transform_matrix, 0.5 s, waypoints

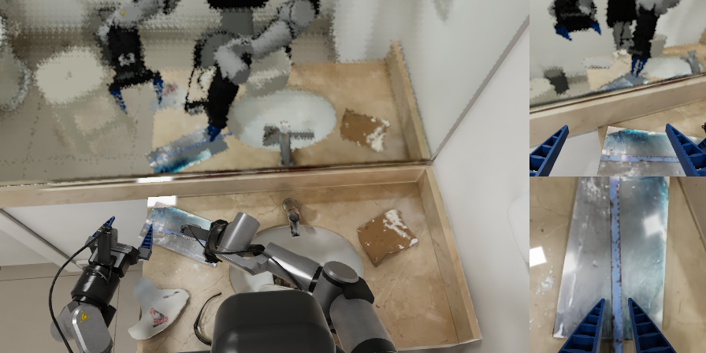R 448 123 33, 31 35 -88, 93 -31 21, 26. L 443 311 216, 93 -26 -26, -27 -96 -1, 101. Camera 17 -22 1259, 46 -2 -89, -6 -100 -1
right matrix: 0.195 0.929 0.315 0.448 0.884 -0.305 0.353 0.123 0.424 0.209 -0.881 0.033; gripper: 0.026
left matrix: 0.242 -0.275 0.931 0.443 -0.084 -0.961 -0.262 0.311 0.967 -0.015 -0.256 0.216; gripper: 0.101

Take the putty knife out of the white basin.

right matrix: 0.140 0.960 0.244 0.412 0.925 -0.215 0.313 0.035 0.353 0.181 -0.918 0.073; gripper: 0.036
